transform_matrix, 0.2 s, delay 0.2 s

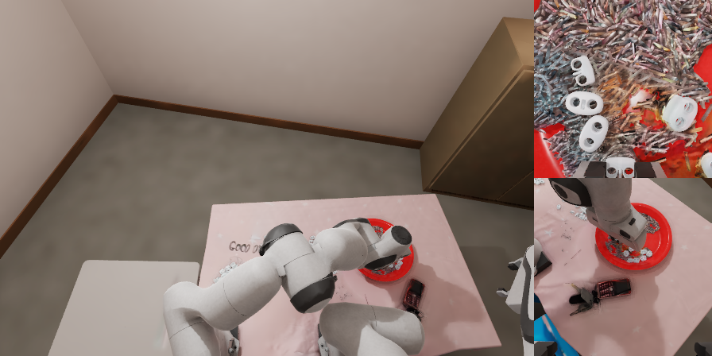R 113 -625 370, 21 24 -95, 74 -67 0, 78. L 278 -401 23, 2 0 -100, 23 -97 0, 16. Camera -107 20 1199, 57 1 -82, -1 -100 -2
right matrix: 0.634 0.743 0.215 0.113 0.704 -0.670 0.237 -0.625 0.320 0.001 -0.947 0.370; gripper: 0.078
left matrix: 0.973 0.232 0.015 0.278 0.232 -0.973 0.004 -0.401 0.016 0.000 -1.000 0.023; gripper: 0.016

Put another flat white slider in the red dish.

right matrix: 0.634 0.743 0.214 0.113 0.704 -0.670 0.237 -0.625 0.320 0.001 -0.948 0.370
left matrix: 0.969 0.248 -0.004 0.275 0.248 -0.969 0.001 -0.404 -0.003 -0.002 -1.000 0.032; gripper: 0.029
